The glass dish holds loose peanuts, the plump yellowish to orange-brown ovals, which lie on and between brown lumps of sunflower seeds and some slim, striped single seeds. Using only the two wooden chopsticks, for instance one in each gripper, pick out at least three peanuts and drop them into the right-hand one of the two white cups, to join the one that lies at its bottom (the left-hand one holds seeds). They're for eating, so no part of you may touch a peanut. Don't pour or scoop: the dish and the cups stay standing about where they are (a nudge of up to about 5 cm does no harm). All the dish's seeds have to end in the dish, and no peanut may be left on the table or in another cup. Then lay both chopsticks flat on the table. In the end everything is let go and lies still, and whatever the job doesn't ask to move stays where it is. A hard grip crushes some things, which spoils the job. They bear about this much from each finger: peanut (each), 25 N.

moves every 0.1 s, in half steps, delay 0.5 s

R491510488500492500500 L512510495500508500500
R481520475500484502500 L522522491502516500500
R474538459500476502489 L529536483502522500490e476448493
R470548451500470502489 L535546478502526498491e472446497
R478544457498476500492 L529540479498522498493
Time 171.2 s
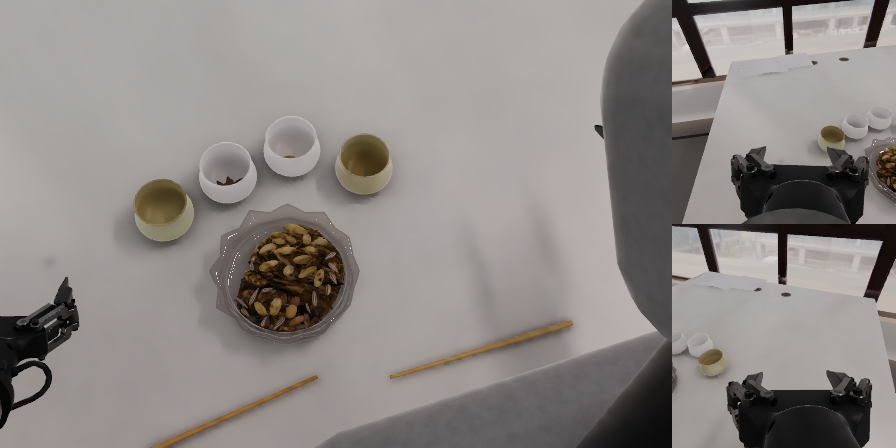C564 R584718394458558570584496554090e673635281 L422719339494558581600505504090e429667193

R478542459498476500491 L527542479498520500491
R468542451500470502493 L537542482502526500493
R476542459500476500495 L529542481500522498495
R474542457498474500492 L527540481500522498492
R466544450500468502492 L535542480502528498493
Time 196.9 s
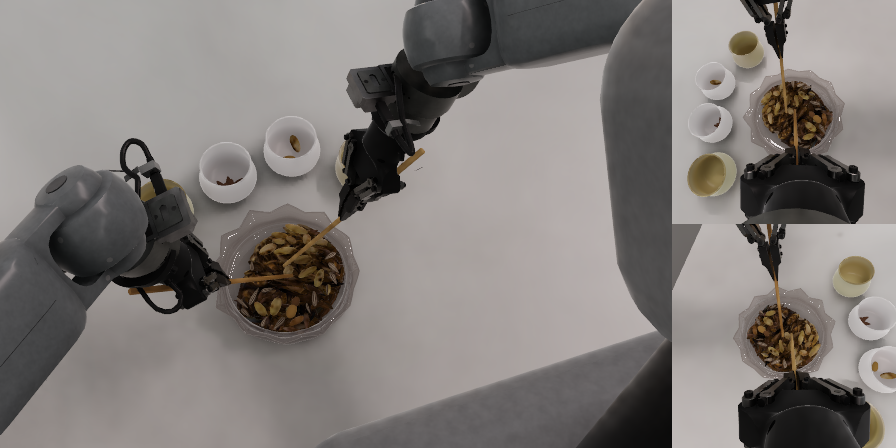C564 R502751373466592480460505592006e595621368 L470752352535591521538507408006e406666261

R506490492 L494486510
R504482494 L492478508
R504480494 L492478508
R502484494 L492480508
R502490492 L492488508e496488508
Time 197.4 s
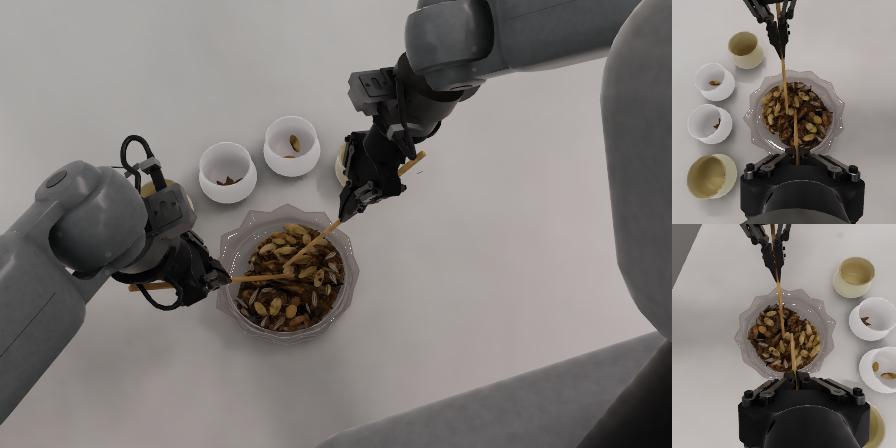C564 R502751373466592481461504592006e596620368 L469752352535591520538506407006e405665263

R502496494 L492494506e496490506
R504500492 L494498506
R504500492 L494498506
R502500492 L494498506
R502500494 L492498506
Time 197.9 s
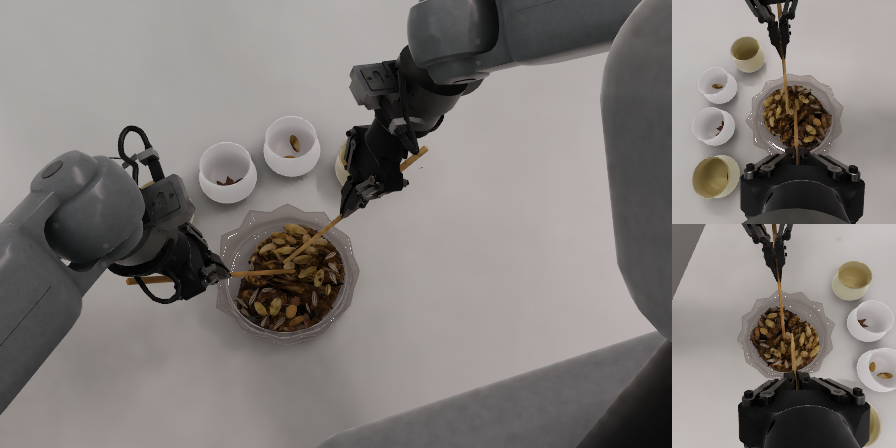C564 R502747373466592481461504592006e597618367 L469748352536591520538505408006e405663263

R502500494 L494498506
R502500494 L494498506
R502498498 L494496510
R502496502 L495494512
R502490510500500500495 L495488522
R503486518502500500495 L495484528502498502495
R501480528504500502495 L496478536504498504495
R501478532 L496476540504500504495
R504480538504500502495 L496480546506500504495
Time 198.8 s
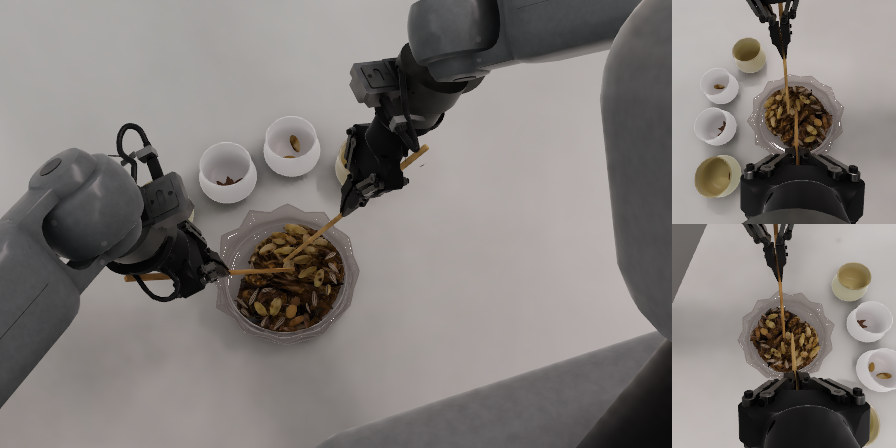C564 R503746373466592481461504592006e598618367 L469747353535591520538506408006e405662264

R502486542506500502495 L496484550508498504495
R502492544506500502495 L496492552508498504495
R504498548506500502495 L497496554508498504495e508494536
R504500548506500502495 L497498556506500504495e510494536
R502502546506500502495 L497500554506500504495
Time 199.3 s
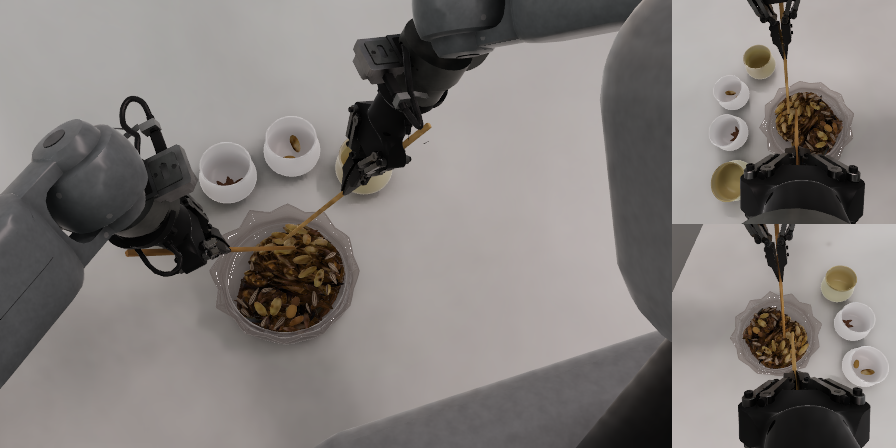C564 R503742380465592484461501592006e598616367 L470743361534591522537509408006e406662269

R504504546506500502495 L497502554506498504495
R504504546506500504495 L497500554508498504495
R504504548 L497500554508500504495
R504504546504500502495 L497500554508500502495
R502504544506500502495 L496500550506498504495
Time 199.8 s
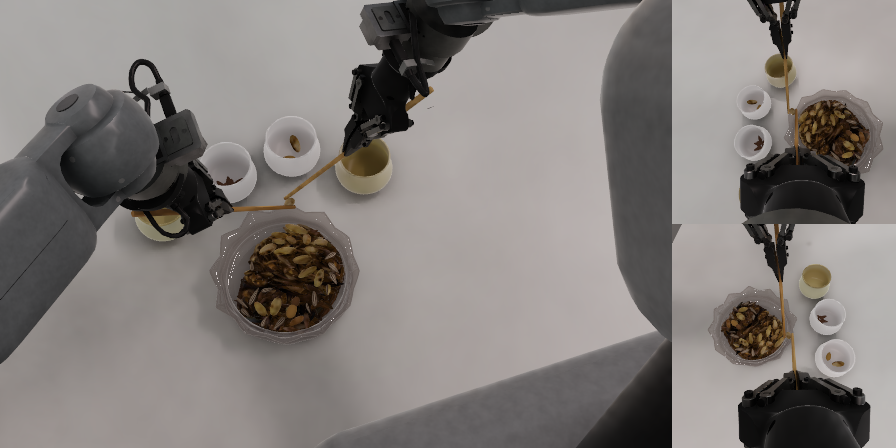C564 R503740393463592490461495592006e598616367 L470742373532591528537515408006e408662277

R502506534506500502495 L496500542506498504495
R503506528 L498500536
R503506514 L495502522
R503506512502498500495 L497500518502500502495
R502506510 L497500518e501488512
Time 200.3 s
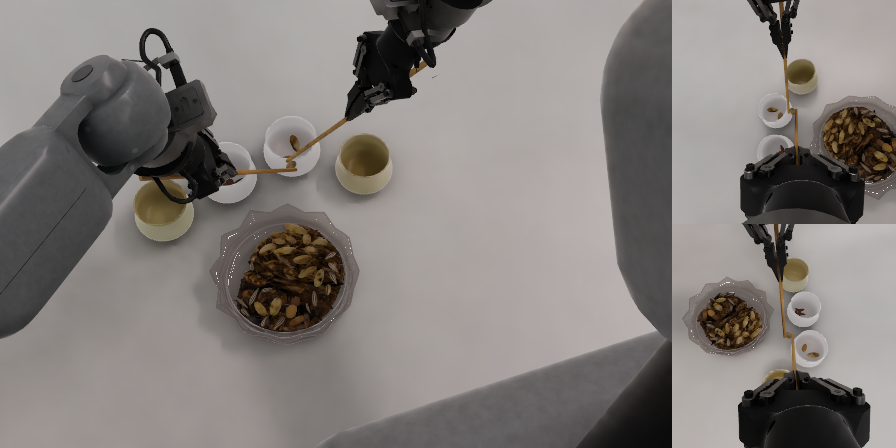C564 R504740405460592495461489592006e598617367 L470742385529590533537521409006e411663284

R503506512 L497500520504500502495e501488514
R503504512502500500495 L497500520
R502506508 L497500516
R502506508 L497500516
R502506510502498500494 L497500516502498502495
